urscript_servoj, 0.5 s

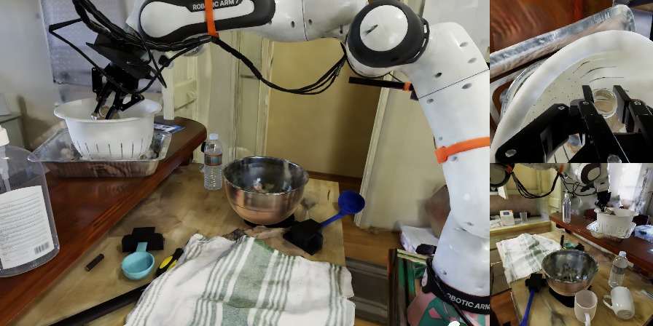R joints -19 34 29 -71 -4 131 78, 833 49 328, 45 23 -86, 85 19 50, 23. Camera 218 630 539, 34 -85 -39, -92 -39 5
servoj([-0.3402, 0.5963, 0.4995, -1.2360, -0.0776, 2.2818, 1.3634])
rq_move(185)

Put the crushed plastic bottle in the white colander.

servoj([-0.3546, 0.6105, 0.5186, -1.2278, -0.0657, 2.2820, 1.3435])
rq_move(254)
